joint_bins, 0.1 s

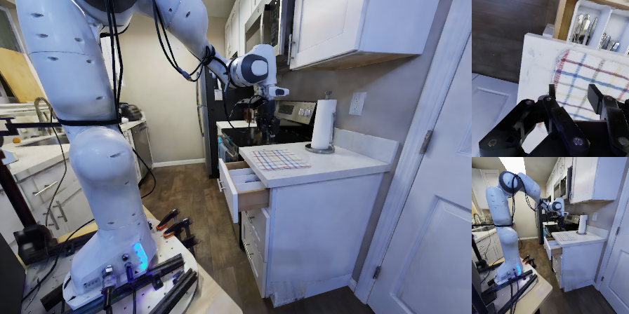R joints -6 -2 -6 -121 -2 125 13, 547 -119 146, 8 -6 -100, 39 92 -2, 46. Camera -57 -502 324, 68 65 -34, 68 -73 -2

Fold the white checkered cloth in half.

127 132 127 131 128 129 130 134
